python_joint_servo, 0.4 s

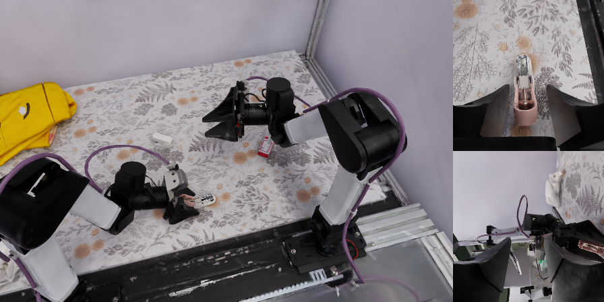R joints 10 95 38 49 -63 87, 308 -80 202, 28 96 -5, -6 -4 -100, 50. L joints -40 104 24 52 46 18, 195 -2 27, 1 -94 -35, -100 -2 2, 54. Camera -194 5 795, 56 -15 -81, -25 -97 0
right.servo_j([0.171, 1.651, 0.655, 0.860, -1.104, 1.510])
right.gripper.move(0.050)
left.servo_j([-0.706, 1.816, 0.424, 0.903, 0.807, 0.306])
left.gripper.move(0.054)

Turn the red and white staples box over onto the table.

right.servo_j([0.101, 1.461, 0.751, 0.200, -0.999, 1.091])
left.servo_j([-0.647, 1.461, 0.523, 0.320, 0.839, 0.426])
